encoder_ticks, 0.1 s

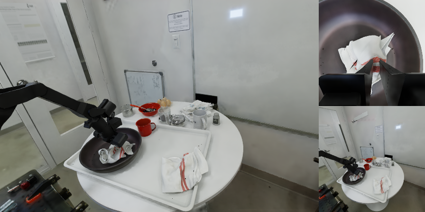R joints 6 129 81 -21 2 5, 475 47 86, 35 0 -94, 1 -100 0, 7. Camera 134 -527 554, 70 57 -43, 57 -81 -14
2120,3516,2964,1809,2068,2110,7

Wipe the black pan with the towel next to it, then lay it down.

2141,3537,2992,1770,2079,2133,0
